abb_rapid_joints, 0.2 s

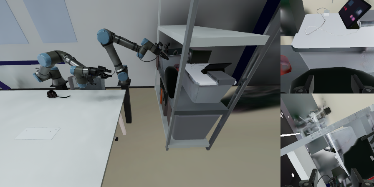R joints -26 -145 -59 16 117 112, 439 412 330, 1 99 -15, -43 -13 -90, 56. L joints 8 -72 -134 -9 84 4, 95 956 346, 1 84 -55, 100 -1 0, 61. Camera 1321 682 716, -83 -2 -56, -1 100 -3
T_ROB_R: MoveAbsJ [-26.4,-145.2,-58.5,15.9,116.8,111.6], vmax, fine, tool0;
T_ROB_R: g_MoveTo 55.5;
T_ROB_L: MoveAbsJ [7.6,-72.2,-133.6,-9.2,84.3,4.5], vmax, fine, tool0;
T_ROB_L: g_MoveTo 61.4;

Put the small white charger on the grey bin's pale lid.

Stop;
